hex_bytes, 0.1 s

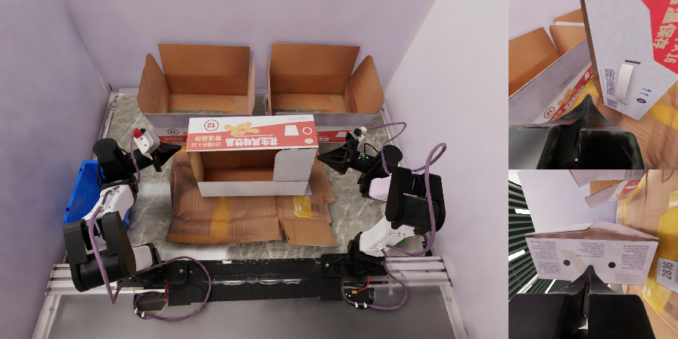R 234 748 490, -91 -1 42, -2 100 -2, 0. L -204 731 500, 83 1 56, 55 17 -82, 0. Camera 943, 3 86 50, 100 -4 0

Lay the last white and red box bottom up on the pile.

800804800800800800FFF7E48048107F180C7DEFFF
